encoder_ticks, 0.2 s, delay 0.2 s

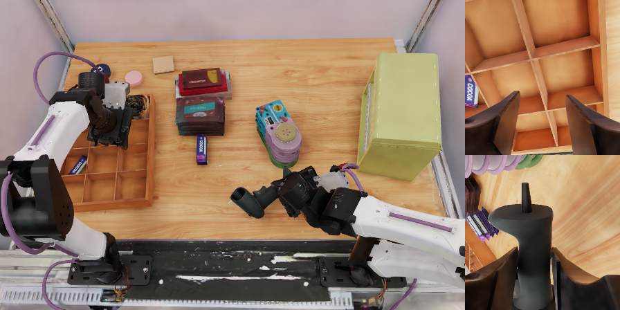R joints 58 56 26 -25 31 108, 186 -114 83, 70 16 -70, -58 -44 -68, 35. L joints 2 87 64 -46 2 12, 313 315 103, 36 -2 -93, -17 -99 -4, 49. Camera -187 -27 936, 48 3 -88, 1 -100 -3
2713,2683,2346,1765,2404,3271,35,2068,3040,2778,1530,2070,2179,49

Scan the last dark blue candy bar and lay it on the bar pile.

2713,2683,2346,1765,2404,3271,0,2210,3032,2779,1489,2174,2398,49
